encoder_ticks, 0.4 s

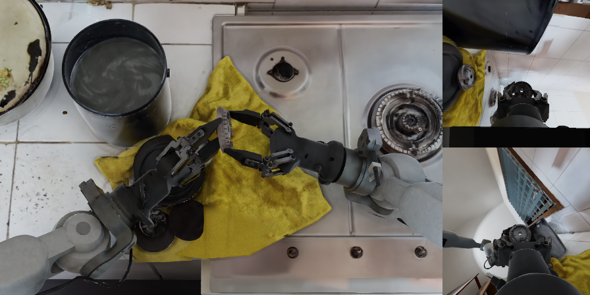R joints -2 41 -78 74 115 25 -71, 478 -29 181, 17 94 29, 87 -1 -49, 89. L joints 21 -38 54 -103 -144 -6 30, 480 -18 184, 64 -76 12, -2 14 99, 75. Camera 125 -22 1222, 30 0 -95, 1 -100 0
2030,2511,1165,2892,3360,2335,1238,89,2284,1618,2665,875,404,1979,2395,75

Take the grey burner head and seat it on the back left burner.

2036,2512,1164,2903,3357,2337,1253,80,2284,1618,2665,875,404,1979,2395,34
